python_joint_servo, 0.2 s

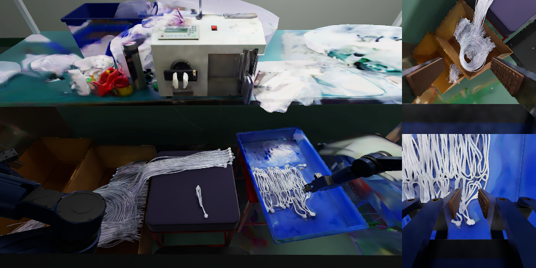R joints -49 37 -68 95 21 14, 456 -514 -202, 24 6 -97, 11 -99 -3, 31. L joints 25 137 146 45 -108 -61, 324 527 146, 30 0 -95, -64 -75 -20, 75. Torso joints 60. Base. Camera 21 1 651, 69 0 -73, 0 -100 0
right.servo_j([-0.852, 0.652, -1.183, 1.660, 0.364, 0.249])
right.gripper.move(0.031)
left.servo_j([0.442, 2.394, 2.543, 0.779, -1.883, -1.071])
left.gripper.move(0.075)
torso.move(0.060)
base.move(0.000, 0.000, 0.000)

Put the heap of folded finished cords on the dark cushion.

right.servo_j([-0.860, 0.664, -1.169, 1.647, 0.357, 0.260])
right.gripper.move(0.032)
